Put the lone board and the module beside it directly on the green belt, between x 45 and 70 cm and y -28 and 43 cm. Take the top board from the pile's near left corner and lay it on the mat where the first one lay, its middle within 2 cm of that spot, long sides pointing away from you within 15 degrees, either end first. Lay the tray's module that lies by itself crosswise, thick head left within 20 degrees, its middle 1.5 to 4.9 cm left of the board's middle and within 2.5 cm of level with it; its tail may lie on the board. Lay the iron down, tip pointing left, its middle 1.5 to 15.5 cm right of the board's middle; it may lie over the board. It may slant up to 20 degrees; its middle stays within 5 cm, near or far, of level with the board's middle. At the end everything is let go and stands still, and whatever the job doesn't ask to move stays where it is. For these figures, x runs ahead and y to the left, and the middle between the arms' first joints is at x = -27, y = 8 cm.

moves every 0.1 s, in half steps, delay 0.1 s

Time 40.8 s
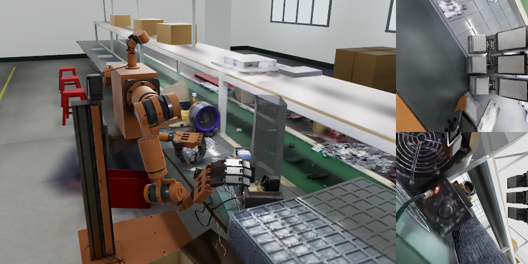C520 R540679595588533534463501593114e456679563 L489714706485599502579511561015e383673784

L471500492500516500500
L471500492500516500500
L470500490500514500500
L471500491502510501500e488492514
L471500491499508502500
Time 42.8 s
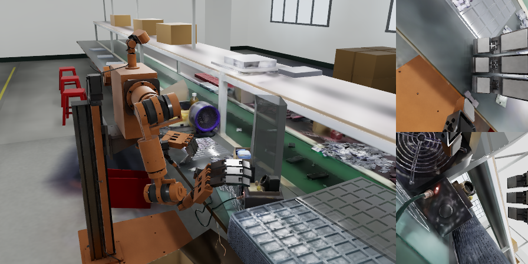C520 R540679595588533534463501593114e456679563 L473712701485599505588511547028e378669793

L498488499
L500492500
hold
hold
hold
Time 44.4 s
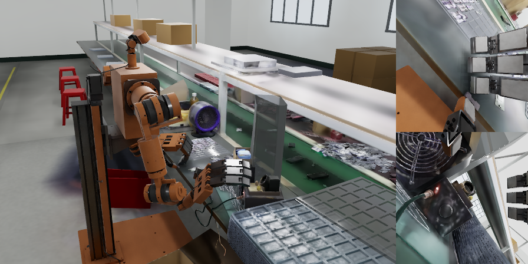C520 R540679595588533534463501593114e456679563 L473713701508598518584484551022e377671788

L500502500500500500493
hold
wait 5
L500498500
L500496500
L500492500
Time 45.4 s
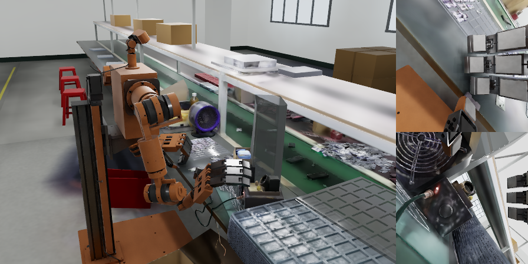C520 R540679595588533534463501593114e456679563 L473714701508598517584484551014e377671788

L500490500
L500490500
L500490500
L500490500
L498492499
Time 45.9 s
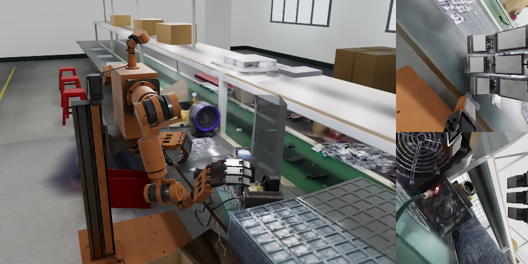C520 R540679595588533534463501593114e456679563 L473711701508598517585484551014e377671788

L498496499
hold
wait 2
L509490510
L517480518
L541480538496496500500
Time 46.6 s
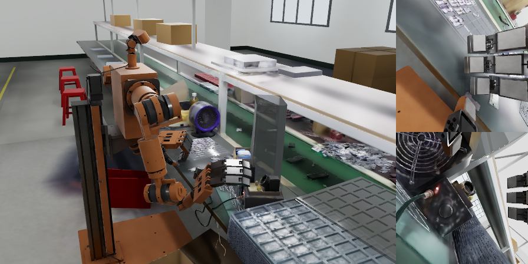C520 R540679595588533534463501593114e456679563 L474709702508598517585485551014e377670789

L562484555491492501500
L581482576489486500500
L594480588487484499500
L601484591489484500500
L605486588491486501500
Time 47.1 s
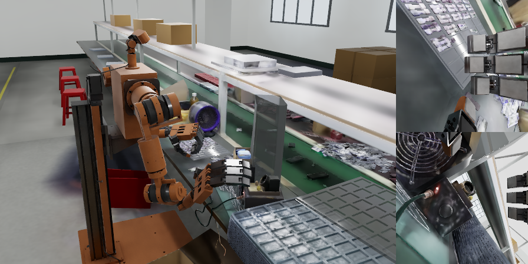C520 R540679595588533534463501593114e456679563 L494704720506599508579490561014e384668796

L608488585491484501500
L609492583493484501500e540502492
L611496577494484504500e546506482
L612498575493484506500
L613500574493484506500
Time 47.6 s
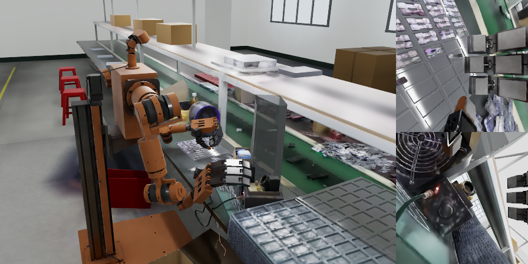C520 R540679595588533534463501593114e456679563 L523703742502600502569497572014e397667796

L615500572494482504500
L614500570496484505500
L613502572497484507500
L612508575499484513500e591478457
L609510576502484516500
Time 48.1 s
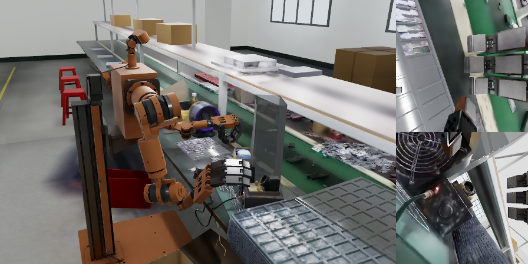C520 R540679595588533534463501593114e456679563 L554705763495600498556504583014e418663789

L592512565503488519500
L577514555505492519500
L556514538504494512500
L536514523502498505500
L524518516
